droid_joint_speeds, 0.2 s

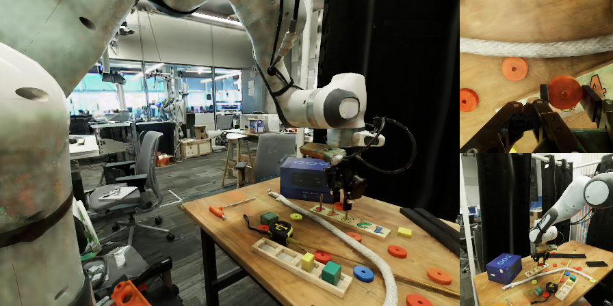R joints 5 34 -11 -104 8 139 17, 655 -57 74, 1 -1 -100, 45 89 -1, 35. Camera 34 -300 355, 64 74 -21, 75 -66 -3

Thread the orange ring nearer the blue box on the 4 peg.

[0.15, 0.03, -0.13, 0.18, 0.08, -0.20, 0.71, 1.00]
